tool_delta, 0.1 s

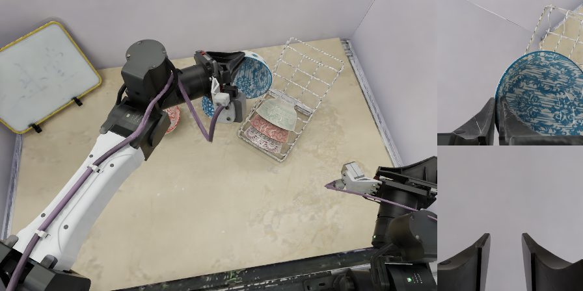R 417 504 154, 45 10 89, -24 -94 23, 31. L 39 404 341, 92 5 39, 15 87 -46, 3. Camera 738, -1 93 37, 100 1 0

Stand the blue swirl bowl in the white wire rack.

R500500500500500500501 L530488530503512536497
